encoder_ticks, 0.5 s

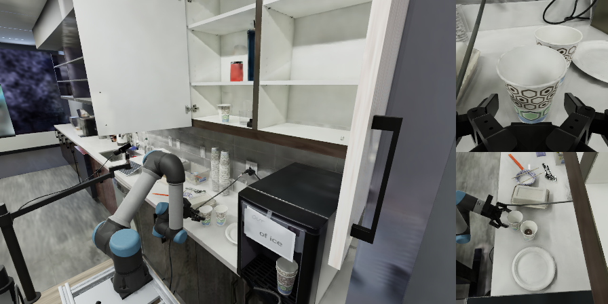R joints -171 -43 137 -245 -111 12, 514 131 77, 85 -22 -47, -26 -97 0, 85. Camera -248 -848 890, 69 66 -29, 69 -72 0
108,1564,3611,-735,783,2186,85

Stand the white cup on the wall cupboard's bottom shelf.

87,1592,3571,-726,800,2176,85
